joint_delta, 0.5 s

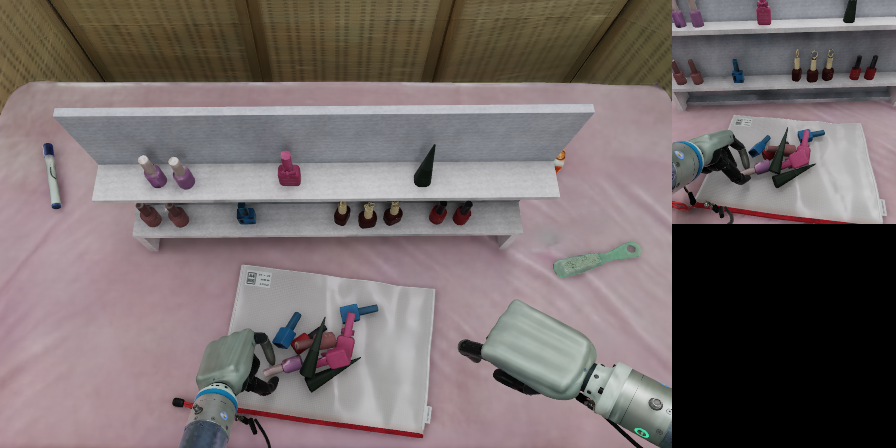R joints 58 -46 -33 -104 -107 76 2, 285 -220 201, -35 38 -86, 56 82 13, 23, tips -27 96 111, -47 121 133, -43 80 86, -55 81 70, -70 83 57. L joints -21 -119 -30 -109 24 78 69, 289 77 17, -5 -69 -73, 93 23 -28, 20, tips 5 94 116, 22 117 138, 25 80 89, 38 82 73, 54 83 61. Camera 222 -27 857, 36 1 -93, 2 -100 0

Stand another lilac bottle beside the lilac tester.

R500500500500500500500507t500500499i500500500 L476511510502491513477480t499501497i500496498
